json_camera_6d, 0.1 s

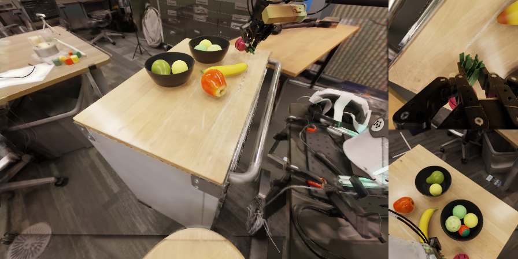R 224 -325 623, -4 49 87, -96 23 -17, 23. Camera 305, -2 -67 -74
{"arm": {"position": [0.224, -0.325, 0.623], "rotation": [0.287, 0.841, -0.458, -0.957, 0.233, -0.172], "gripper": 0.023}}

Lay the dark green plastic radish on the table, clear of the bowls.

{"arm": {"position": [0.226, -0.308, 0.639], "rotation": [0.291, 0.851, -0.437, -0.955, 0.232, -0.184], "gripper": 0.000}}
